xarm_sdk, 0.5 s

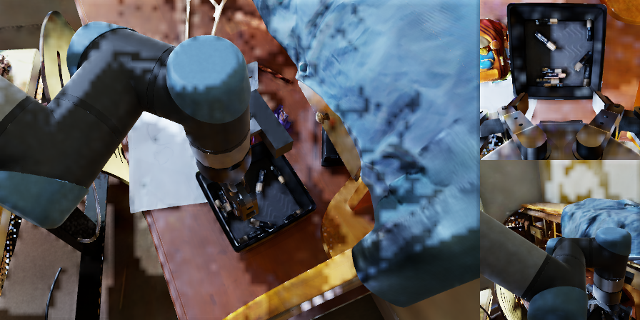R 577 -167 138, 4 2 -100, 42 -91 0, 80. Camera 574 -409 704, 4 46 -89, 100 -8 0
arm.set_servo_cartesian([576.8, -167.0, 138.1, -179.9, -2.8, 24.9])
arm.set_gripper_position(800)

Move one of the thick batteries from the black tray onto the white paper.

arm.set_servo_cartesian([574.5, -151.5, 76.9, -179.7, 8.3, 24.8])
